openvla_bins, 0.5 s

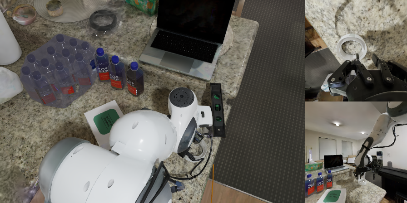R 130 132 1092, 14 43 89, -73 -56 39, 43. Camera 1034, 0 -56 -83

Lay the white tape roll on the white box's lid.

126 140 143 128 128 128 128
